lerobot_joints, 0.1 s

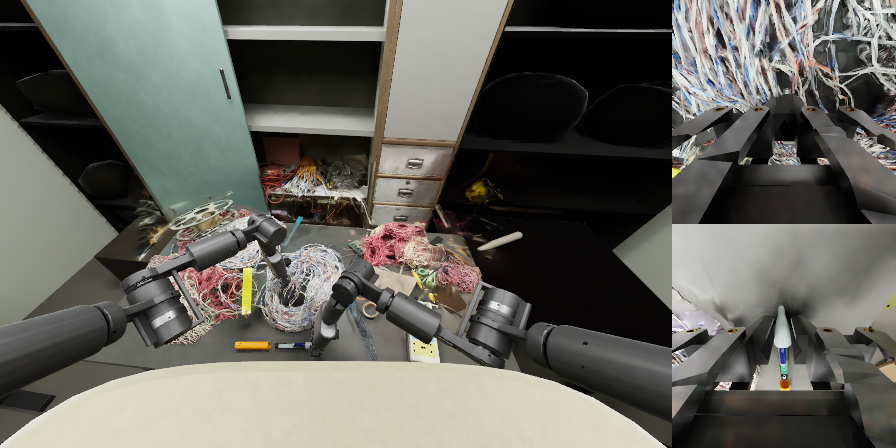R joints -51 107 34 -54 32 77 145, 387 72 21, 1 27 -96, -100 2 -1, 17. L joints -136 -99 145 -39 -34 74 7, 606 201 26, 4 -6 -100, -74 -67 0, 0. Torso joints 185. Base. Camera 115 -1 800, 73 0 -68, 0 -100 0
{"right_j1.pos": -51.5, "right_j2.pos": 107.0, "right_j3.pos": 33.5, "right_j4.pos": -54.2, "right_j5.pos": 31.9, "right_j6.pos": 76.6, "right_j7.pos": 144.9, "right_grip.pos": 22, "left_j1.pos": -136.4, "left_j2.pos": -99.4, "left_j3.pos": 145.2, "left_j4.pos": -39.3, "left_j5.pos": -33.6, "left_j6.pos": 74.1, "left_j7.pos": 7.4, "left_grip.pos": 0, "t1.pos": 185.0, "forward.pos": 0.0, "left.pos": 0.0, "turn_left.pos": 0.0}

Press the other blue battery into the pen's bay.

{"right_j1.pos": -51.5, "right_j2.pos": 107.0, "right_j3.pos": 33.5, "right_j4.pos": -54.2, "right_j5.pos": 31.9, "right_j6.pos": 76.6, "right_j7.pos": 144.9, "right_grip.pos": 0, "left_j1.pos": -136.3, "left_j2.pos": -99.4, "left_j3.pos": 145.2, "left_j4.pos": -39.2, "left_j5.pos": -33.5, "left_j6.pos": 73.9, "left_j7.pos": 7.6, "left_grip.pos": 0, "t1.pos": 185.0, "forward.pos": 0.2, "left.pos": 0.0, "turn_left.pos": 0.0}
